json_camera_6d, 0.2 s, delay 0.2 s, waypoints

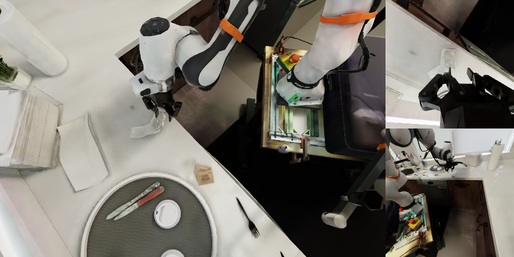R -111 -46 712, -7 55 83, 96 27 -10, 51. Camera 737, 0 -29 -96
{"arm": {"position": [-0.111, -0.046, 0.712], "rotation": [0.277, -0.789, 0.548, 0.958, 0.269, -0.098], "gripper": 0.051}}

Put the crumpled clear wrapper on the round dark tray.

{"arm": {"position": [-0.117, -0.032, 0.740], "rotation": [0.266, -0.784, 0.560, 0.960, 0.266, -0.083], "gripper": 0.052}}
